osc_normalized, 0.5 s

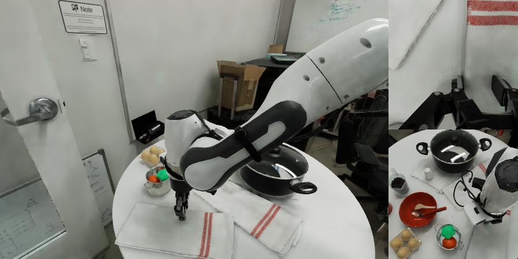R 726 184 17, -2 0 -100, -46 89 1, 38. Camera 454 509 533, 51 -73 -46, -81 -58 1

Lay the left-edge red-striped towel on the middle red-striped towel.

[-0.029, -0.013, 0.075, -0.002, 0.026, -0.006, 0.09]
